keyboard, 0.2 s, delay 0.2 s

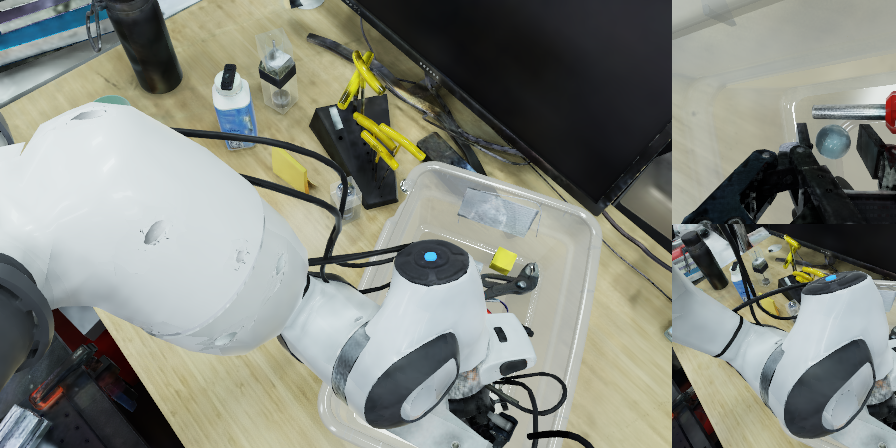R 175 787 85, 26 89 -36, -76 42 49, 40. Camera 813, 0 89 46, 100 0 0

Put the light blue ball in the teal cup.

-
